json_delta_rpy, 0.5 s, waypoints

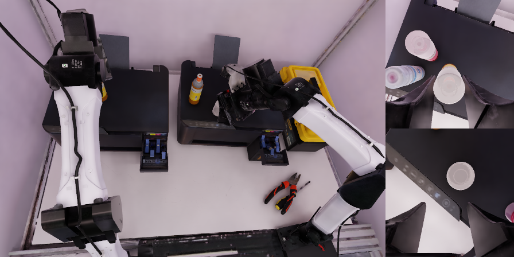R 389 -66 231, 48 34 -81, 51 -86 -7, 62. L 500 321 332, 78 14 -61, 20 -98 3, 37. Camera 36 211 821, 46 -22 -86, -20 -97 15

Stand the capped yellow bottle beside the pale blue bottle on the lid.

{"right": {"position": {"x": 25.5, "y": 0.3, "z": 8.3}, "rotation": {"roll": -0.8, "pitch": -5.6, "yaw": -0.7}}, "left": {"grip": 0.00}}
